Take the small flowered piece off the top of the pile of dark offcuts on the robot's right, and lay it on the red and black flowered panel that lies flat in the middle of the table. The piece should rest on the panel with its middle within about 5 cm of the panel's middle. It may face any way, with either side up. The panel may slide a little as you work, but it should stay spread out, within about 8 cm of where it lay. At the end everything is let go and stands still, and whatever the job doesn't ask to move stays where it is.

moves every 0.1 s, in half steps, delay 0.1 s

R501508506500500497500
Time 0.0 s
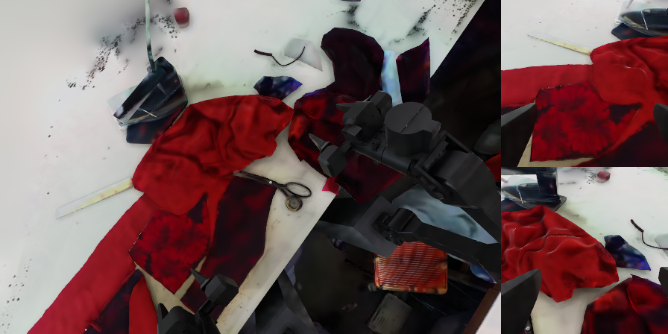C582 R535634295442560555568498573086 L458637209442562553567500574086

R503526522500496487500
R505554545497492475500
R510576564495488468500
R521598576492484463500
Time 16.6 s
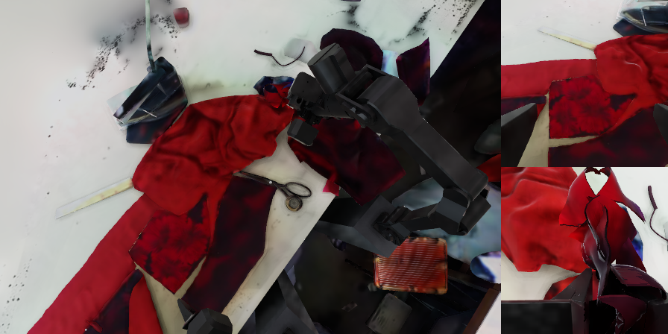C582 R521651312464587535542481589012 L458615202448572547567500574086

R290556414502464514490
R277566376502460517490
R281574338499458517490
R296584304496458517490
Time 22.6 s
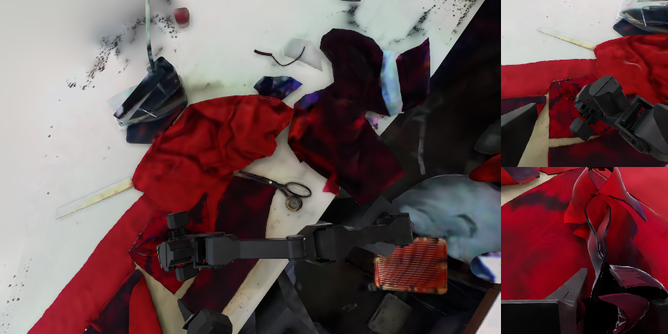C582 R433703221432573495481490598029 L458615202448572547567500574086

R500498500500500500540
R518456507496506502527
R533410513491514505515
R552398531489518507500
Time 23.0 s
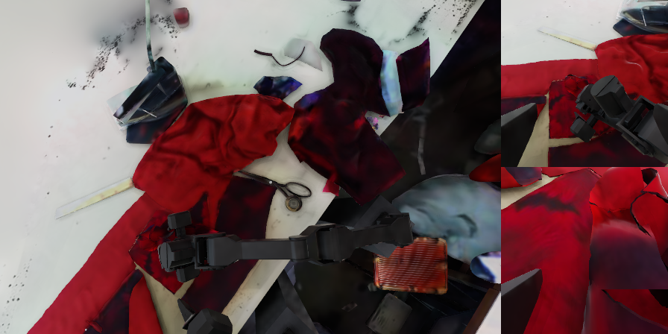C582 R436698221432573495484491598085 L458615202448572547567500574086

R565410544491516505500
R572426555492516504500
R573428559491516505500
R544454535493510505500
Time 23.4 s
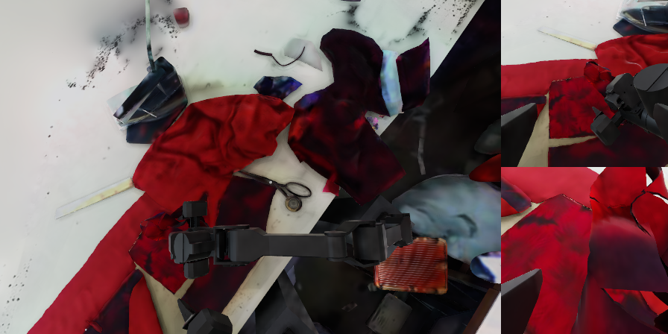C582 R448680231428570499496497600085 L458615202448572547567500574086

R515486510
hold
hold
hold
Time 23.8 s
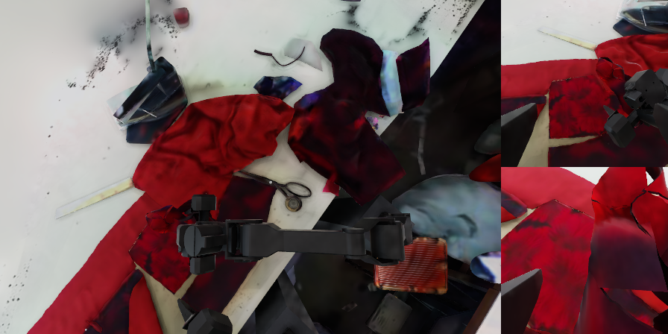C582 R452676233427569500499499600085 L458615202448572547567500574086

hold
hold
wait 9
R497504495 L490508500501496496460
R493510489502498497500 L483516499501492493460
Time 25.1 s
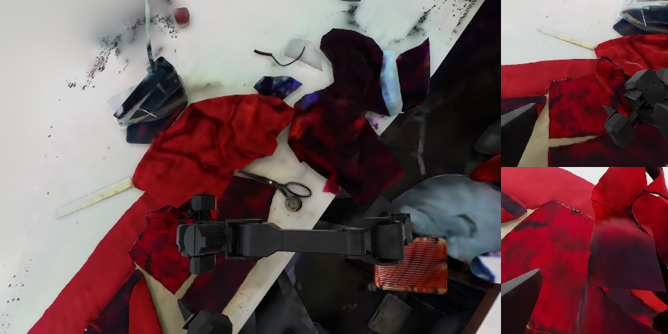C582 R452676233427569500499499600085 L458615202449572547567500574079

R490514484 L479522501500490490460
R490512484 L479522501500490490460
R490514487501498498500 L480520499503492490471
R490510490 L481518498502494491485
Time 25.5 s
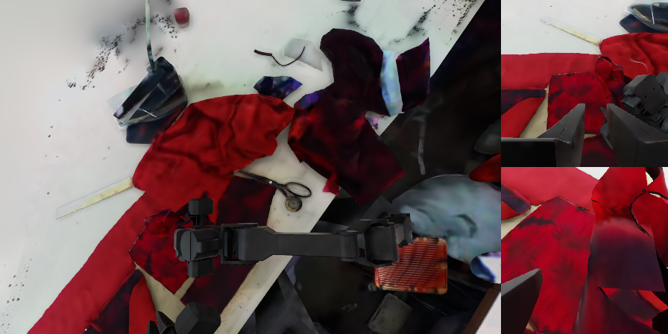C582 R450678230428570500497498600085 L454619202450575544562496578008

R493514487502496497500 L483520499502492491500
R492512488 L482520501502492491500
R491514485 L479524501502490491500
R492516488501498498500 L479522501502492491500
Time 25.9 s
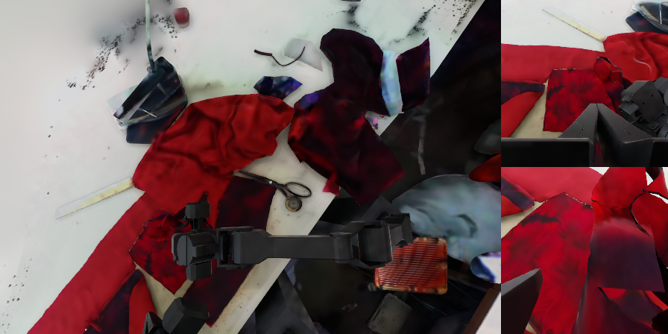C582 R448681228429571499495497600085 L450623202453577542557491582000

R491516485502496497500 L479522501500492490500
R490512490 L481518498502492491500
R492512488 L483520499502492491500
R492514488501498498500 L480520499502492491500
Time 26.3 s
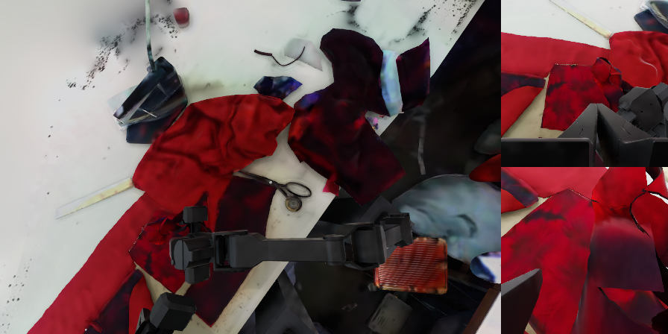C582 R447683225430572498494496600085 L446627201455580540552487585000

R493516487 L479522501502492488500
R493514487502496497500 L479522501502492488500
R492516488 L480520499502490491500
R493514489 L482518501501492493500
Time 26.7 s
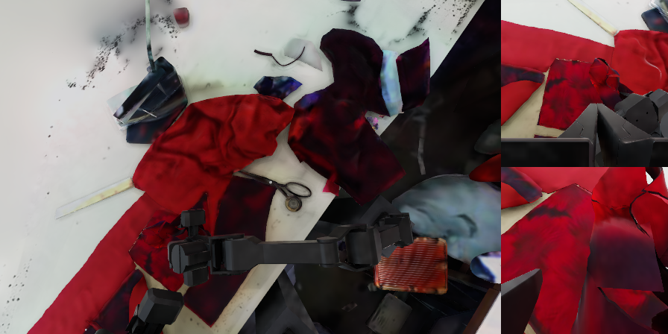C582 R445686223431573498492495600085 L442631202458582538546483587000

R493516489501498498500 L482518501502492491500
R492514488 L482518501502492491500
R492518488502498497500 L480522499502492491500
R492516488 L480520499502492491500
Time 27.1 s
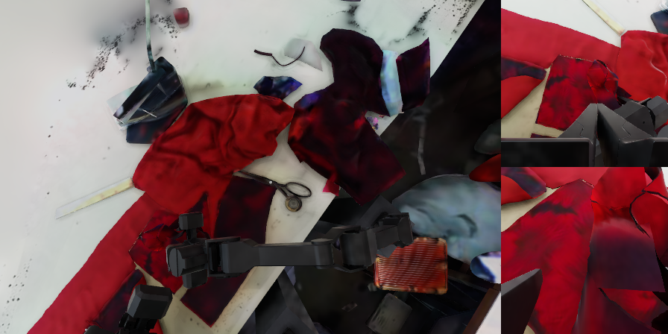C582 R444689221432574498490494599085 L438635202461584536539480590000

R494518488501496498500 L479520501503490490500
R495514491 L482518501502492491500
R492516491501496498500 L483518502502492491500
R492516491 L482518501502492491500
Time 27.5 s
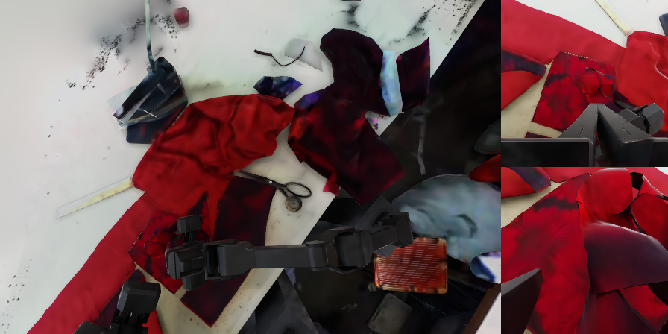C582 R443693219433574498489493599085 L434639202464586535532476592000

R493518489502498497500 L480520499502492491500
R494518488 L480522499502492491500
R494518488502498497500 L480520502503492490500
R495516491 L482518501502492491500
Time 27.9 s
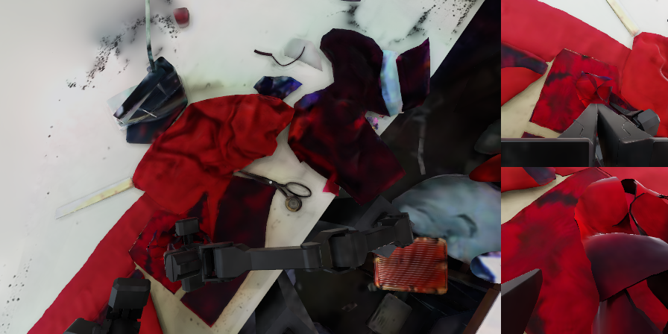C582 R441696217434575497487492599085 L430643202467588534526474593000

R495516491501496498500 L483518502502492491500
R493518492 L483520502502490491500
R495524491502496497500 L482522503502490491500
R494522488 L482522503502492491500
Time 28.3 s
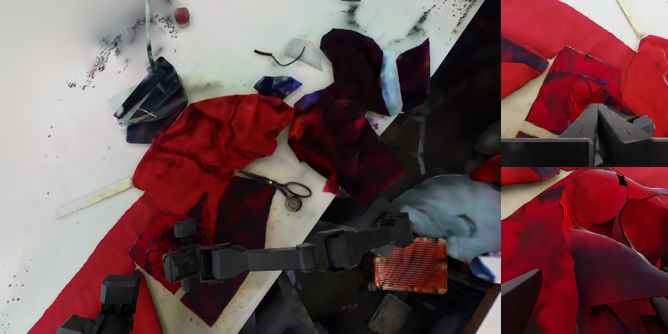C582 R440699215435576497485491598085 L427647202471590533518471594000

R494524488 L482522503502492491500
R496522492502498497500 L485520503502492491500
R499514494 L488520506502492491500
R501508498 L490524510502492491500
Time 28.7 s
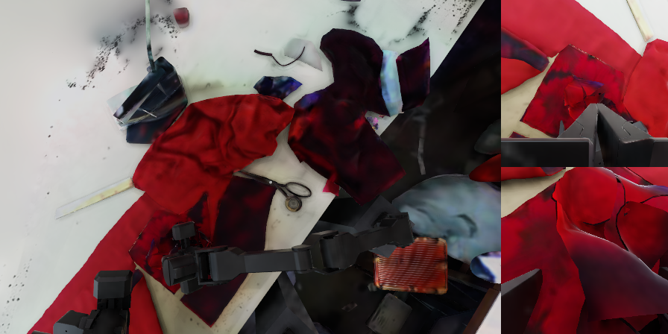C582 R439702214435576497483490598085 L423652203475591532511470595000

R501508498 L488526511502490491500
R502506501 L488526511502490491500
R503506500 L490524513503492490500
R502508497 L491520508502494491500
